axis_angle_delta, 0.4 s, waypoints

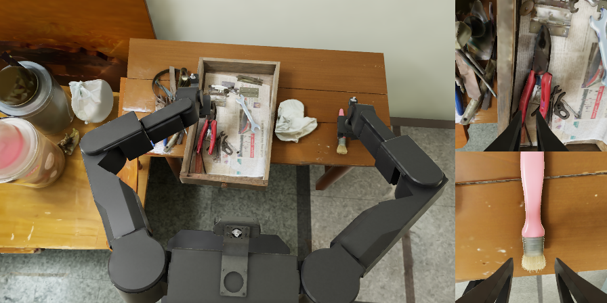R 495 -395 56, -9 -3 -100, -6 -100 3, 44. L 518 132 132, 14 -12 -98, 6 -99 13, 15. Camera 17 23 1231, 32 1 -95, 6 -100 1

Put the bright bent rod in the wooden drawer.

right position: 0.2 -0.2 5.0; rotation: -0.67 -0.73 -0.16 0.9; gripper: 4.4
left position: -0.3 5.0 -1.0; rotation: -0.45 0.37 0.82 10.1; gripper: 1.6
